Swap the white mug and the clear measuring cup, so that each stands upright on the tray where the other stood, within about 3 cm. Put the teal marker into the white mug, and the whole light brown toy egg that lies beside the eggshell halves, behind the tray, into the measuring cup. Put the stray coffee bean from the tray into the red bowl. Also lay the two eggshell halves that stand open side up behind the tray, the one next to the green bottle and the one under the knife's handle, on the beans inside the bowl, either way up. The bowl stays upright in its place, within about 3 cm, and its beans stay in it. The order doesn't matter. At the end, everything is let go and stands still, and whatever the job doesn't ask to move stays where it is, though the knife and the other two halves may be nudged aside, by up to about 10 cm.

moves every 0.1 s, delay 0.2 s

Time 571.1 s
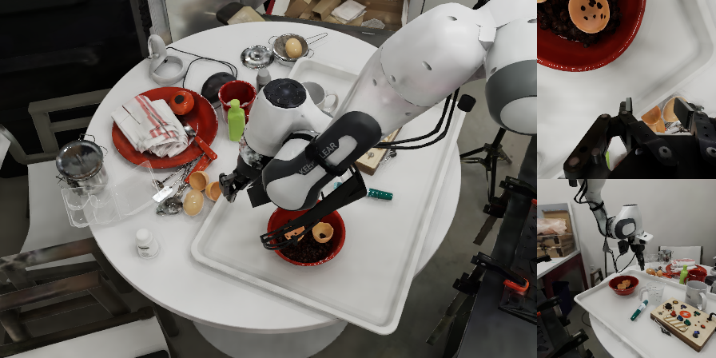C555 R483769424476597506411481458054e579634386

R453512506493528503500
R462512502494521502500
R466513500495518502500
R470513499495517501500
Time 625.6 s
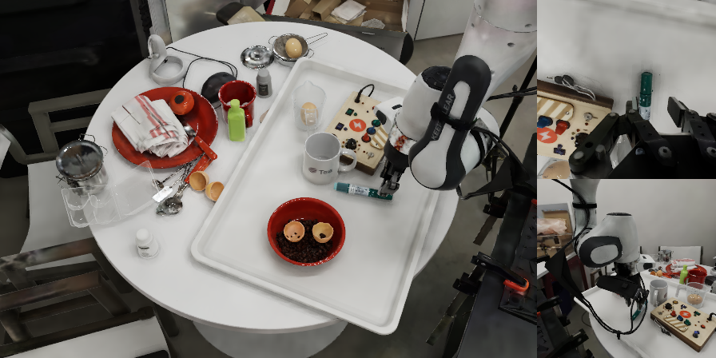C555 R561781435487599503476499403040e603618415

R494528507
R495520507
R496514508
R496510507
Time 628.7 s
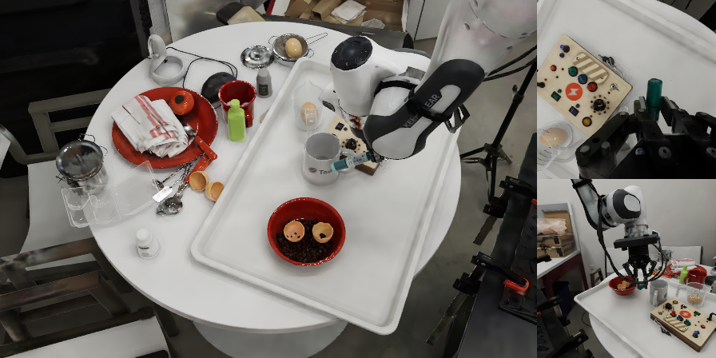C555 R555755443533593515515511402021e599608386

R480468523504488476490
R478472524503487475490
R476475526503487474490
R474477527503487474490
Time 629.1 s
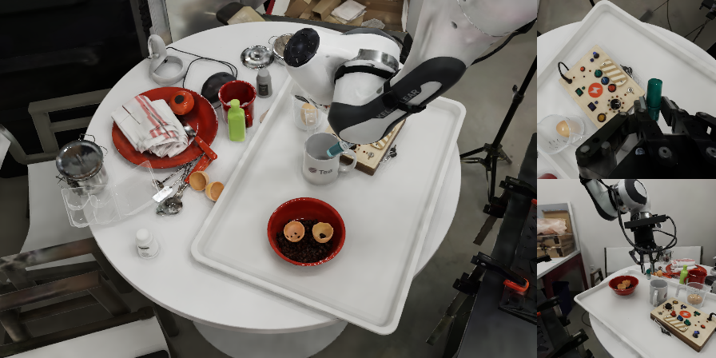C555 R549744450549583525529511405021e594612384

R474490526503487474490
R474502525503487474490
R481518515502490479490
R486529507501493483490
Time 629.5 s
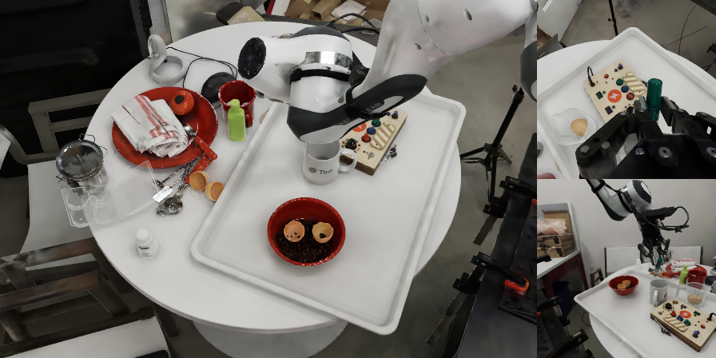C555 R542739458563569536545506411021e585623384

R490535499500496488490
R492535495499499492490
R495522494499501495490
R496519493498502497490
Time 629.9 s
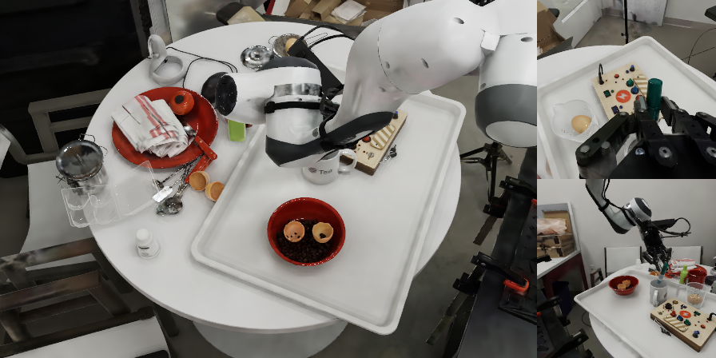C555 R539748461567560543552503415021e578636384

R497517493498503498490
R498517491497504499490
R499514491497504499490
R500513491497505499490
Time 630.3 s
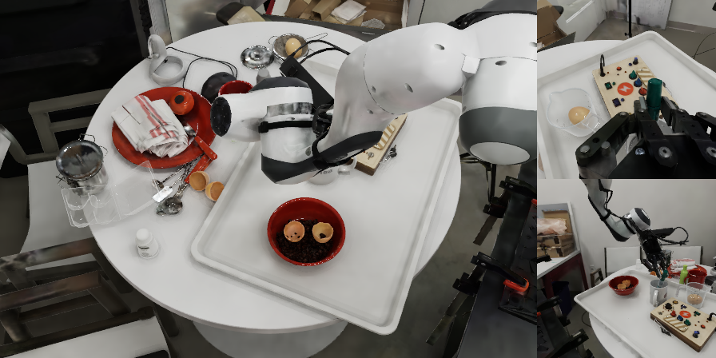C555 R536756461568558545554502416021e575644384

R501511491497505500490
R501510490497505500490
R502510489497505500490
R501510489497506500490
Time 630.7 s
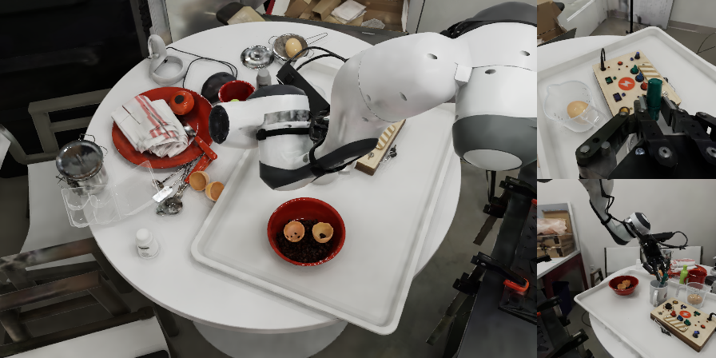C555 R536759461568558546555502417021e574647384

R501511489497506500490
R502510489498506500490
R503507489498506500490
R504504489498506500490
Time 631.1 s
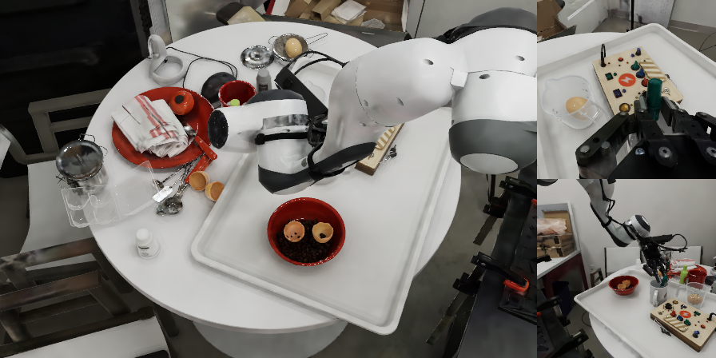C555 R535762461568557546556501417021e573649385

R504502489497507501490
R504500489497507501490
R505500489497507501490
R505500488497507501490
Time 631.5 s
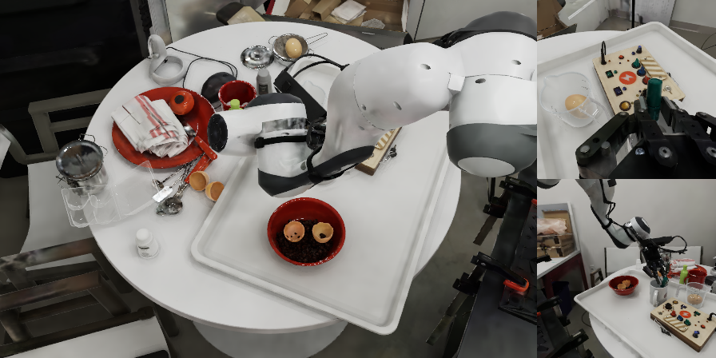C555 R534764461568557546556501417021e573651385

R504500489498506501490
R503499492498504500490
R502498495
R501498497
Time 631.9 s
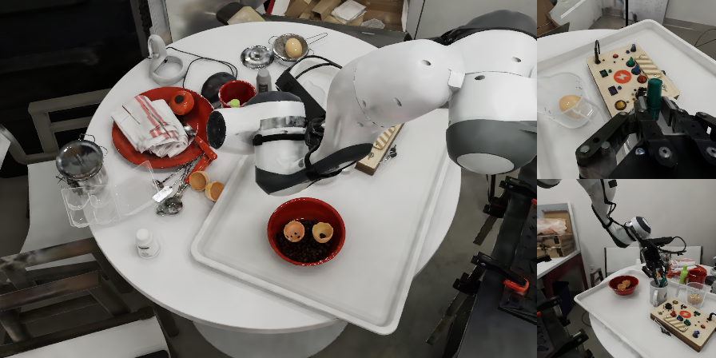C555 R535764459569558542552500415021e573651386

R501498499
R501498499
hold
hold
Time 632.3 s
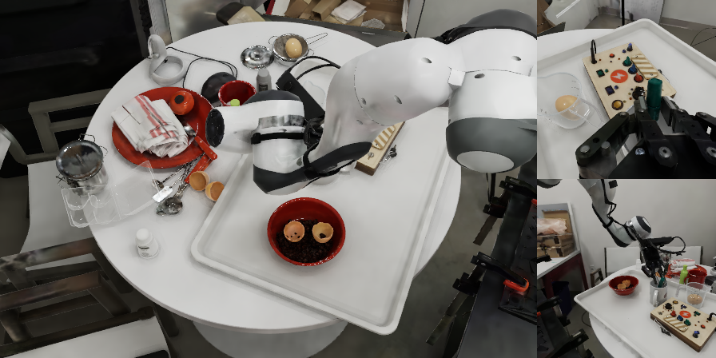C555 R535764458570559541551499414021e573651386

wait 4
R501500500500500500514
R501500500500500500513
R501500500500500500513
R500500500500500500505
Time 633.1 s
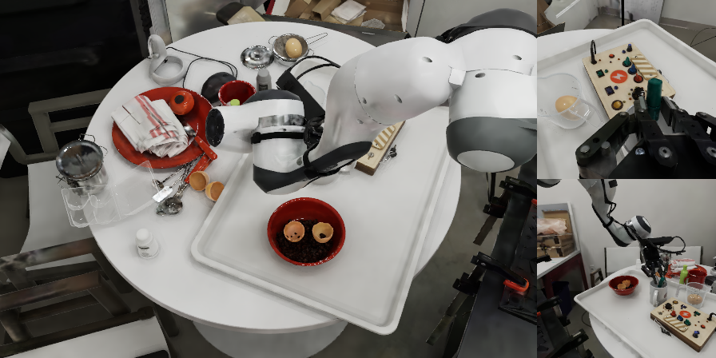C555 R536764458570558541551499414025e573651386

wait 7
R491490495
R483480490
R476465486499499503500
R471454484497499506500
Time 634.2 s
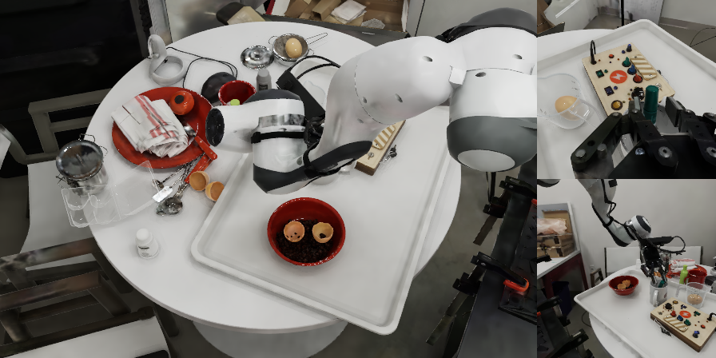C555 R535762457570559540550499414034e574649386

R475445486494500511540
R482440489490500515540
R490438492487500517540
R494439493485499519536
